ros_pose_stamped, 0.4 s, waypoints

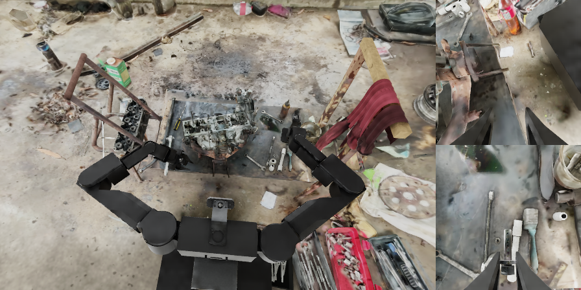R 548 -318 172, 43 -2 -90, -13 -99 -4, 16. L 364 171 135, 2 -72 -69, -89 31 -35, 33. Camera -180 -4 1205, 54 4 -84, 9 -100 1
right_pose: {position: {x: 0.5483, y: -0.3184, z: 0.1719}, orientation: {x: -0.973, y: 0.067, z: -0.222, w: 0.007}}
right_gripper: {position: 0.0159}
left_pose: {position: {x: 0.3641, y: 0.1708, z: 0.1351}, orientation: {x: 0.479, y: -0.785, z: 0.341, w: 0.196}}
left_gripper: {position: 0.0329}

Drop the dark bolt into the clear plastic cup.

right_pose: {position: {x: 0.6521, y: -0.4341, z: 0.1487}, orientation: {x: -0.924, y: 0.253, z: -0.276, w: -0.077}}
right_gripper: {position: 0.0000}
left_pose: {position: {x: 0.4328, y: 0.2826, z: 0.1057}, orientation: {x: 0.573, y: -0.777, z: 0.178, w: 0.190}}
left_gripper: {position: 0.0342}
